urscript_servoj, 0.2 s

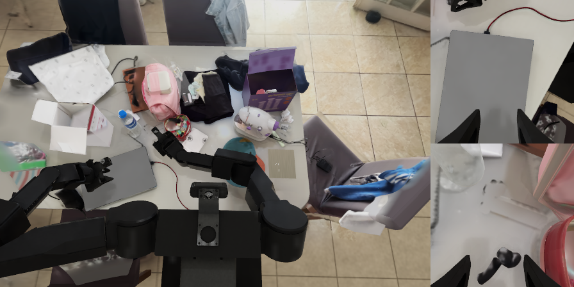R joints -40 -11 84 -68 -41 -32 37, 411 252 27, 52 54 -66, 73 -69 2, 52. L joints 33 -112 -64 119 60 -39 -19, 195 396 211, 21 -38 -90, -87 -49 1, 34. Camera 2 -17 1172, 32 0 -95, 2 -100 0
servoj([-0.7031, -0.1879, 1.4639, -1.1898, -0.7143, -0.5498, 0.6371]) # right
rq_move(123) # right
servoj([0.5708, -1.9517, -1.1217, 2.0765, 1.0509, -0.6836, -0.3233]) # left
rq_move(169) # left

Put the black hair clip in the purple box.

servoj([-0.7006, -0.1966, 1.4620, -1.1557, -0.7169, -0.5357, 0.6165]) # right
rq_move(121) # right
rq_move(168) # left
